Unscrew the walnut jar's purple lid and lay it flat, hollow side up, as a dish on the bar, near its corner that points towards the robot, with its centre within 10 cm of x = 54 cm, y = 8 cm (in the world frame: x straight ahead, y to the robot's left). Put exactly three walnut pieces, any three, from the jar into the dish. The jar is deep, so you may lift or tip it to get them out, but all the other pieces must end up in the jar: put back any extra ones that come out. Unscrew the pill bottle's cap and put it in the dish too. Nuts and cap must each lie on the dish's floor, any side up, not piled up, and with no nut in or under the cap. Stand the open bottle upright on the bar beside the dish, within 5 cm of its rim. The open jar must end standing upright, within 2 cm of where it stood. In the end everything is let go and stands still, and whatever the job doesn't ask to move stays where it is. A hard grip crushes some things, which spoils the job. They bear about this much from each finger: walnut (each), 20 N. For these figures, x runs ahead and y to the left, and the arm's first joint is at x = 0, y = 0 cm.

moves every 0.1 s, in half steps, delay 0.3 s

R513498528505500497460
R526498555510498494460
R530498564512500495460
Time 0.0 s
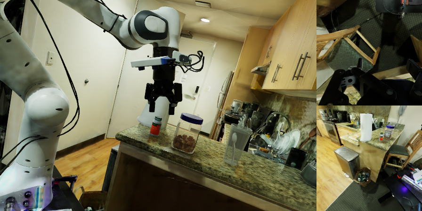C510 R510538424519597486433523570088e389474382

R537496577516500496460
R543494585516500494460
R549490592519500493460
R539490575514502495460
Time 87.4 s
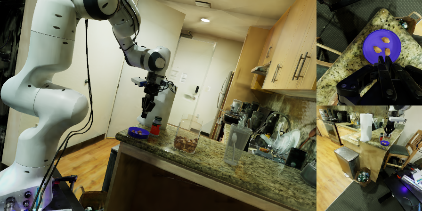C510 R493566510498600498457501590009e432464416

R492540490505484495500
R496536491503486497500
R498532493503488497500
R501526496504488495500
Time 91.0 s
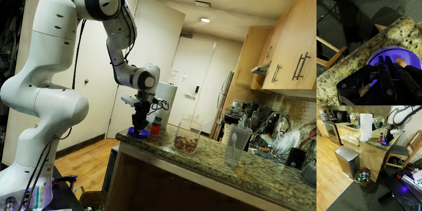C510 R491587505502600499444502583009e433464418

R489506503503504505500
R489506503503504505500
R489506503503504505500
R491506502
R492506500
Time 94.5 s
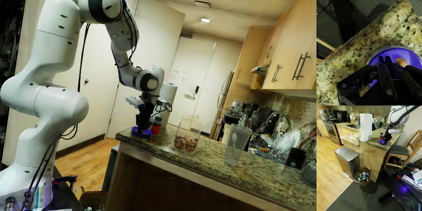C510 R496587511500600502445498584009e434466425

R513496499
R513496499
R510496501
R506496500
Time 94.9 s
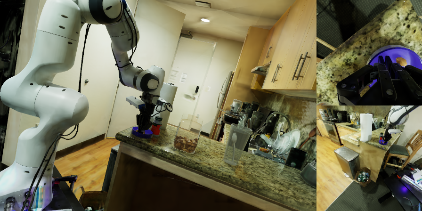C510 R496587511500600502445499584009e434466426

R504496499
hold
R498496499
R496496499
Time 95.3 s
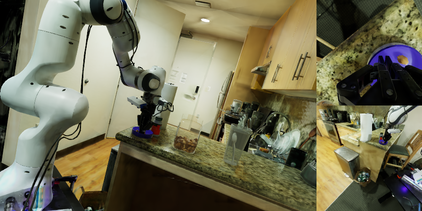C510 R498587511500600499445501584009e434466428

R496496501
R496496501
R496496501
R496496501
R496496501
R496496501
R493492496502498499500
R489488493
R495474496509492490500
R501464498515488483500
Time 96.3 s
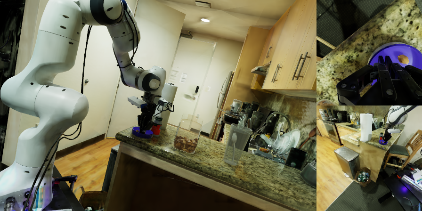C510 R498587511500600499445501584009e434466427

R513468512521482475500
R523476523526480472500
R527488530527480470500
R528496533524480471500
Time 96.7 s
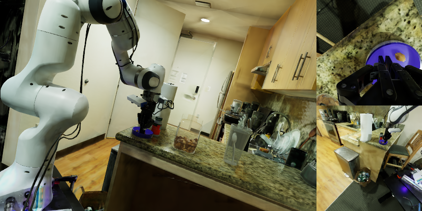C510 R499583513505600504441500581009e434466424

R524500527519482476500
R521506522516484480500
R517508519513486483500
R517512515511488484500
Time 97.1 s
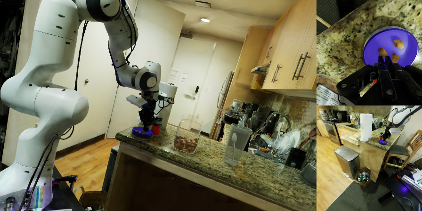C510 R503581518517597517434498575009e433465421

R512518510508492488500
R509522505505494491500
R508526502502496492500
R508520500502496494500
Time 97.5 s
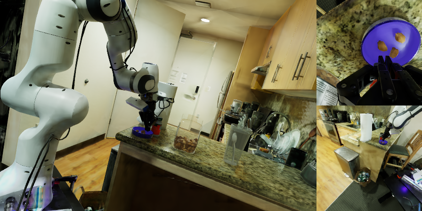C510 R504581521521595523431498572009e433465421

R508518502502496494500
R506516502502496494500
R506514502504498495500
R504512501
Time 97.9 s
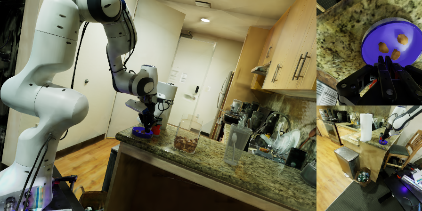C510 R505584521522595523430499571009e434465423

R504508501
R504506501
R504506501
R504506501
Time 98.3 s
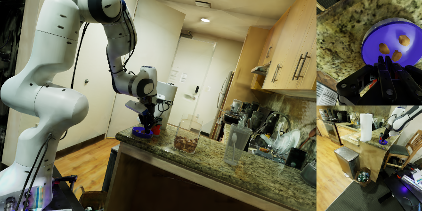C510 R505585521523595523430499571009e434465424

R504506499
R504504499
R504502499
hold
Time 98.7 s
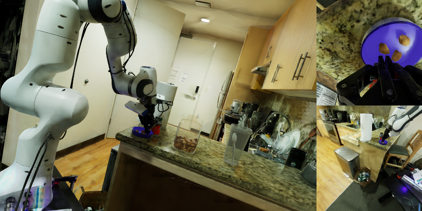C510 R505585521523594525430499571009e434465424

hold
hold
hold
hold
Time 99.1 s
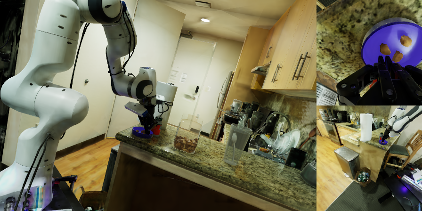C510 R506586521524594525429500571009e434465424

hold
R494500498
R491500495
R488500490
R483498487
R480496482
R476494481
